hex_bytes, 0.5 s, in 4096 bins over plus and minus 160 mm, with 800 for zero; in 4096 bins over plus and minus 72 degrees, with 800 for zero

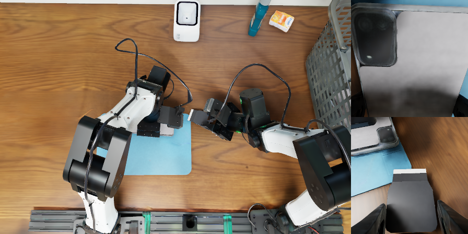R 97 887 279, -73 62 30, 35 -4 94, 46. L -79 902 272, -3 100 -1, -8 -1 -100, 76. Camera 919, 0 95 31, 100 0 0

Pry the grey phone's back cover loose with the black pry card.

7FD7FB807800800800A8B7DC7977148378204F35DE
